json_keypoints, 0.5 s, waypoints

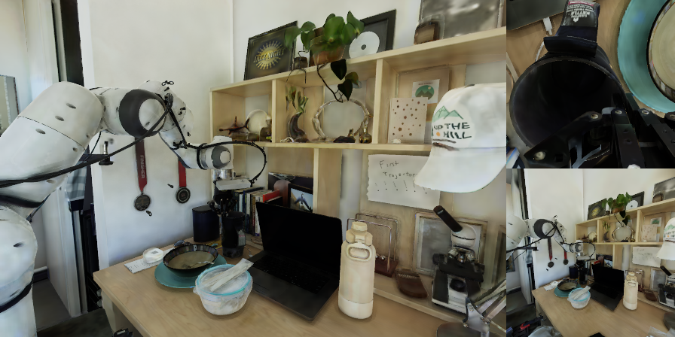R 643 272 165, -1 -1 -100, -99 17 1, 7. Camera 85 -560 504, 65 75 -12, 75 -66 0
{"arm": {"points": [644.3, 273.4, 285.4, 656.0, 269.2, 165.3, 629.3, 273.9, 165.6]}}

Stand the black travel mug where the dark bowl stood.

{"arm": {"points": [653.9, 273.7, 279.5, 663.5, 271.3, 159.4, 643.6, 274.9, 159.5]}}
